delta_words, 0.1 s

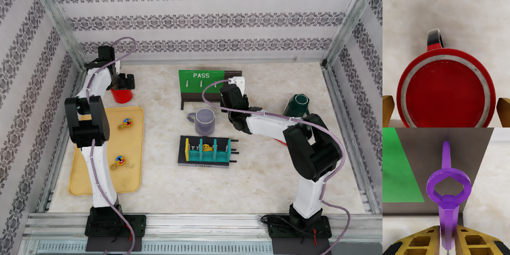R 133 846 640, 4 54 84, 100 0 -5, 12. L -335 880 736, -8 88 47, 99 4 10, 92. Camera 963, -3 86 51, 100 3 0

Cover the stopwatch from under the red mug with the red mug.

R left 2 up 6 away 10 tipaway 1 close 12 L left 1 down 11 away 8 tipaway 0 open 1
